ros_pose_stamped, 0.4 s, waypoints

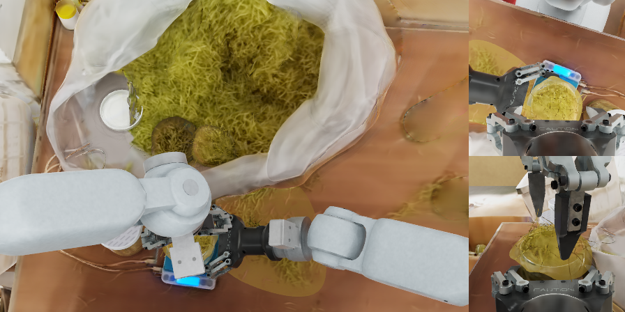R 314 85 84, -3 90 -43, 100 3 0, 85. L 310 69 154, 0 0 -100, -32 95 0, 101. Camera 133 -27 1250, 29 3 -96, 10 -100 0
right_pose: {position: {x: 0.3136, y: 0.0855, z: 0.0836}, orientation: {x: -0.588, y: -0.610, z: -0.371, w: 0.381}}
right_gripper: {position: 0.0847}
left_pose: {position: {x: 0.3099, y: 0.0692, z: 0.1536}, orientation: {x: 0.162, y: -0.987, z: 0.002, w: 0.001}}
left_gripper: {position: 0.1005}

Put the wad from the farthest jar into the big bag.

right_pose: {position: {x: 0.3142, y: 0.0844, z: 0.0806}, orientation: {x: -0.590, y: -0.610, z: -0.369, w: 0.379}}
right_gripper: {position: 0.0738}
left_pose: {position: {x: 0.3087, y: 0.0695, z: 0.1325}, orientation: {x: 0.163, y: -0.987, z: 0.001, w: 0.001}}
left_gripper: {position: 0.1009}
